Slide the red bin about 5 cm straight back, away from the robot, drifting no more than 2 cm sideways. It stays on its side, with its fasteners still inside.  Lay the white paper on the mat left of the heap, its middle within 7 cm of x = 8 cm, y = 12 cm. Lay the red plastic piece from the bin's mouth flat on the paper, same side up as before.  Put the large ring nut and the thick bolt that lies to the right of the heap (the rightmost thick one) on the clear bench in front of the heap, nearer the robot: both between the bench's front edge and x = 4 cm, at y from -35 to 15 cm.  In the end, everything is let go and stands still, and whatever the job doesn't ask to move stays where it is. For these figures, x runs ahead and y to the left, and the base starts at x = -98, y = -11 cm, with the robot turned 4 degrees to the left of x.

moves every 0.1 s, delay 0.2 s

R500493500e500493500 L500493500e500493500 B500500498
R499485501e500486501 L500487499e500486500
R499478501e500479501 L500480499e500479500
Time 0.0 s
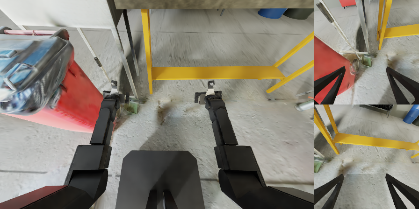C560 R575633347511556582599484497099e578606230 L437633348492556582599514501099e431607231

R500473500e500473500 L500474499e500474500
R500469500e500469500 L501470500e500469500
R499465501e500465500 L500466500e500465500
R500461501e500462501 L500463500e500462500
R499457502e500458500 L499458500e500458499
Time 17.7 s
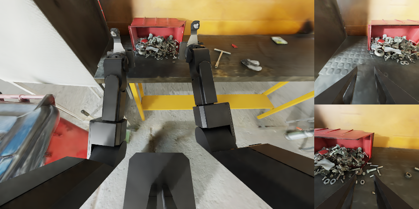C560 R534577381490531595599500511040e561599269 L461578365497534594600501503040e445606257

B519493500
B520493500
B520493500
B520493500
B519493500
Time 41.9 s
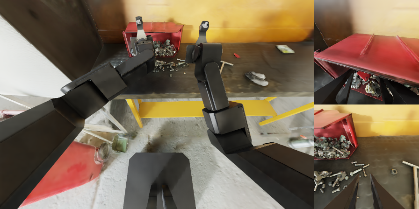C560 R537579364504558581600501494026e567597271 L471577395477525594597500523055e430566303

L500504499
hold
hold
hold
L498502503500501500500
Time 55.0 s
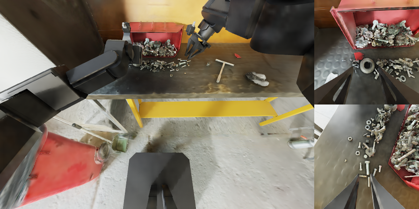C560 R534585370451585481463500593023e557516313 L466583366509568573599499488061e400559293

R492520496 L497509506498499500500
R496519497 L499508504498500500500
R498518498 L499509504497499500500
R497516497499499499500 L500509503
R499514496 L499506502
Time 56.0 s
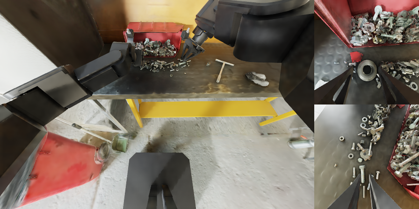C560 R529592371449584481463498593020e550521314 L466591370507573568599500489061e403560294

R500509496 L499504498
R501508496 L499504498
R500507496 L499504498
R500507496 L499504498
R500507496 L499504498
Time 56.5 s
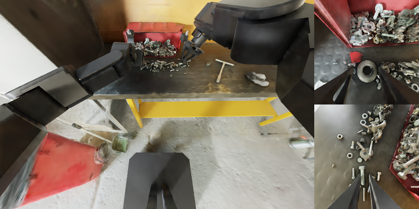C560 R529593371450584481463499593020e549522314 L466591370507573568599500489061e403560294

R500506497 L499504498
R499503498 L499502499
hold
hold
hold
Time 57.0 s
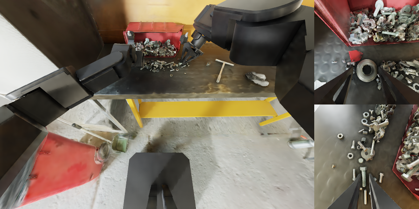C560 R529595370450584480463500593020e549523314 L466593370507574567599500489061e403561294

R499502498
R498504497 L500500500
R499504497500499500480 L500500499500500501473
R499504497500499501480 L500501499500500501473
R499503496499499501493 L501500500500500500485
R500503495498499501493 L501500500500500500485
R500503496499500501493 L501501499500501500485
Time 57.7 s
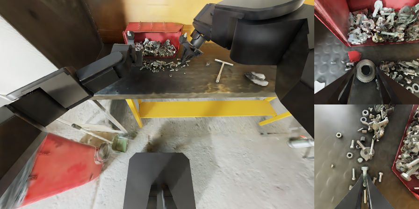C560 R528595370452585481463499593008e550522314 L466593370507574567599500489050e403561294

R503496496 L501493498
R502487495 L500485497
R502479491 L500476493504500500490
R500472489 L501469490509501500490
R499470490501498504493 L503471488510503499490
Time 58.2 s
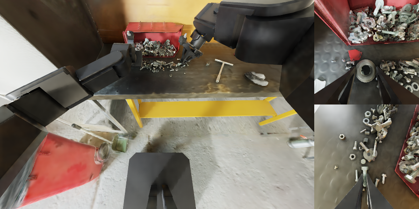C560 R529595368453586480463502593008e554521314 L466592369506575566600500491050e403560294

R498474493502498504493e524483496 L502477489509503499490
R496483497501499503493e511487498 L502485493505502500490
R505489501 L501493495
R503492503 L500494498
R502491503 L500493499
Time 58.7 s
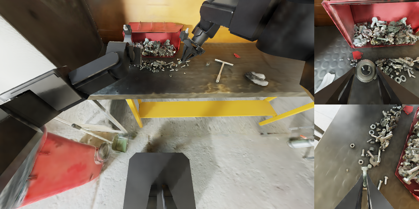C560 R527588364452585479461501592008e565516312 L466584366507567574600500490050e401559293

R503492503 L500493499
R504492503 L500493499
R503492503 L500494499
R503493503 L500496499
R502496501 L500497500
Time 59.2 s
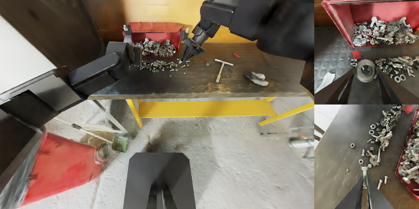C560 R528587364451585479462501592008e566516312 L466584365508567574599500489050e400559293

R501499500 L499498500
R500499500 L499498500
hold
hold
hold
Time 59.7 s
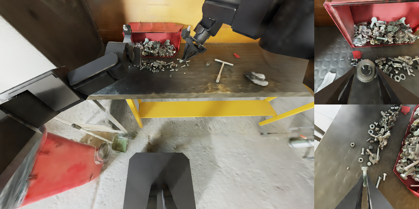C560 R529587364451585480462500593008e569517311 L466583365508567574599500489050e399559292

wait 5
R496499489500504501493 L499499492500501500490
R492499479500509501493 L498500484501502499490
R487499468499511508493 L498503472501504499490
R494508463498514504493e552497480 L499508464500505500490
R503512461497510496493e540484483 L501509468499505500490
R504511454498504493493 L501507468499505499490
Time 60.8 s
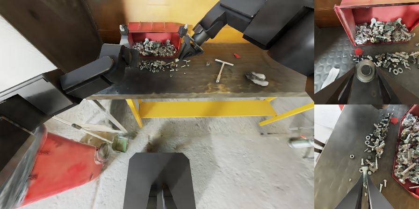C560 R521583359440580493485497599008e584522306 L464582357510564576599501486050e395559289

R487503458498509501493 L499506464500505499490
R488503456498503500493 L499508466500505500490
R492505460498506500493 L501512470498505500490
R491507465498510501493 L501512475498504499490e493511483
R492508462497506501493 L500513477498503500490e494511483
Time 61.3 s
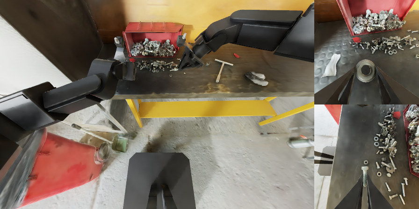C560 R519585346444582505504497600008e599519298 L463584343516564575598501478050e389561281

R494516468497504501493 L500515484496501500490
R496518476497504500493e509517493 L500513491497500500490
R500518481497504499493e508516494 L500514494497500500490
R499513486498503501493 L500515493496500500490
R499505491 L499511496497500500490
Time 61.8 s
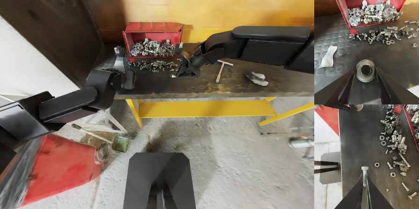C560 R517589336444582509515499599008e605522294 L463588337518565574597501476050e387564277

R500506493500502501493 L499510497497500500490
R501509494500503500493 L498512496497499501490
R502511491498502500493 L498513496497499501490
R501511492498503500493 L498514496496499501490
R502510493499503500493 L498513497497499500490
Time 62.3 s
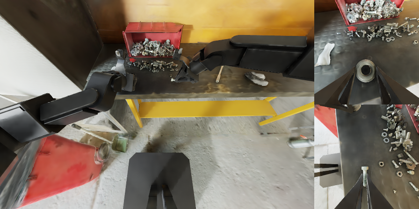C560 R516592333444582512520499598008e606526293 L463590336518567572597500475050e387565277

R501508492 L499511498
R501505494 L498510498497499500490
R502504496 L498508499
R502504496 L498507500
R502504496 L498507500
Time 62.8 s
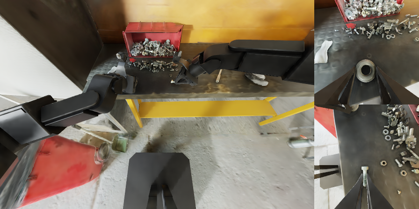C560 R516594333444582514523499597008e607527292 L464592335519567571597500475050e387566276

R501504496 L498506500
R500502497 L499504499
hold
hold
hold
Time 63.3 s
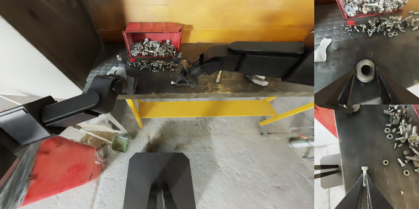C560 R516594332444582513523500597008e607528292 L463594334518569570597500475050e387566276

hold
R501500499500500500527 L500500500500500500519
R500500500500500500527 L501499500500500500519
R500500500500500500520 L500499500500500500515
L500499501
hold
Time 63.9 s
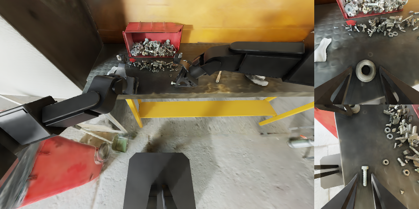C560 R516594332444582513523500597033e607528292 L463594335518569570597500476067e387566276

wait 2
R500493500 L500489500
R501487500 L500478500
R503477500 L500467517503498500500
R505468502501502501500 L500461531506496499500
R506469505503505503500 L498473539506494499500
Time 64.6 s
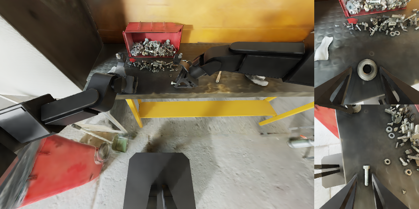C560 R517594330445583511523502597033e608527291 L462590336516571569597500478067e388564278

R505477502504506504500 L497489541504493500500
R505485498502507503500 L495498538502492500500
R504485497502507504500 L496496539503492499500e516505512
R504485496502506504500 L496494540504492499500e518505513
R505488495501506503500 L496496538504492500500
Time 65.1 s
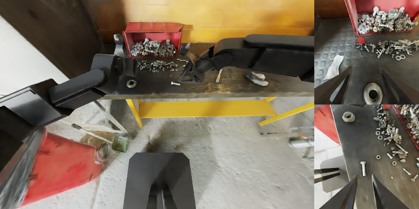C560 R520585332444580522535499594033e613524287 L460585354508567574599500489067e392562285

R502492496500503503500 L497497524502495501500
R501492495500503503500 L499495521501496500492
R504491498500505503500 L501497520501497500492
R504491496500504503500 L502497521501497500495
R503492498501504502500e506504492 L501498517
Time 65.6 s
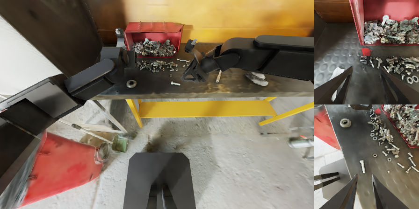C560 R522582331443578527542499591033e616524283 L458586365501565576600501498061e398563288

R501493497501503502500e505505494 L501496515501498499500
R500495497 L501495511
R502494499501501501500 L504495509501499500495
R503493500501503501500 L504495509501499500495
R503493499501503502500 L504496510
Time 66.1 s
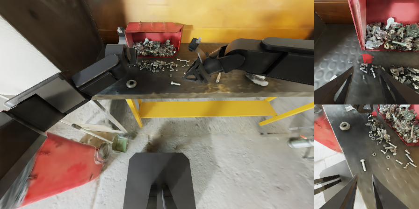C560 R524580330443576531547500588033e618525281 L458587371499566575600500502058e401564291

R502493498500502502500 L503496510501499500500
R502494499500502501500 L503496508
R500494499 L503493506
R499495499 L503493504
R500496500 L504492503
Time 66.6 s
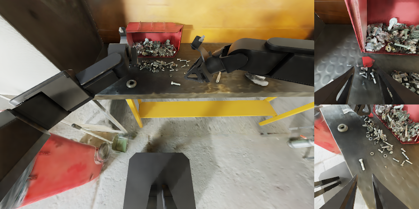C560 R525579330443575534551500586033e620525279 L458589373497566575600501504054e403564292

R501496501 L504492503
R501496500 L504492503
R500497500 L504493503
R500498500 L503495502
L501497501
L500498501
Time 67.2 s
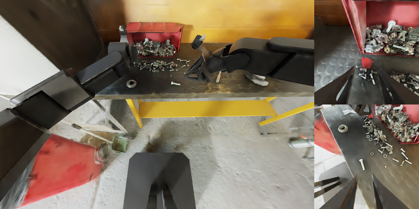C560 R525578330443575535551500586033e620525279 L459587374497565576600501503054e403563293

L500498501
hold
hold
L501503505501506499500
L501507511502511499500
L492512511501510501500
